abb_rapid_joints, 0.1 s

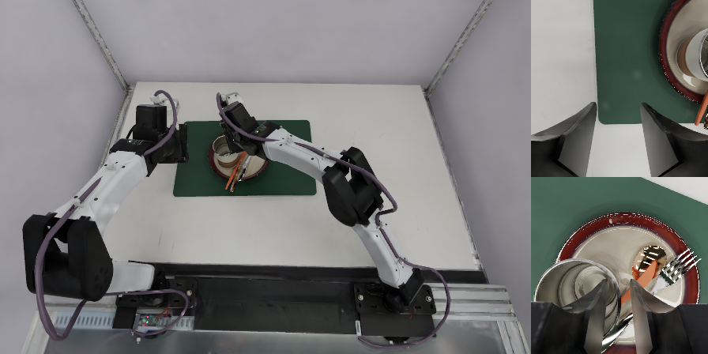R joints 48 136 114 -22 15 16, 437 125 87, 66 35 -66, 43 -90 -4, 26. L joints -6 79 55 -23 -4 -5, 357 281 140, 68 1 -73, 2 -100 1, 44. Camera -117 17 853, 49 1 -87, 2 -100 -1
T_ROB_R: MoveAbsJ [47.9,135.9,114.5,-21.6,14.7,16.2], vmax, fine, tool0;
T_ROB_R: g_MoveTo 26.4;
T_ROB_L: MoveAbsJ [-6.4,78.6,55.2,-22.5,-4.2,-5.4], vmax, fine, tool0;
T_ROB_L: g_MoveTo 43.8;

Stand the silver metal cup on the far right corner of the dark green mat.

T_ROB_R: MoveAbsJ [47.8,135.6,114.5,-21.7,14.5,16.2], vmax, fine, tool0;
T_ROB_R: g_MoveTo 25.5;
T_ROB_L: g_MoveTo 44.2;
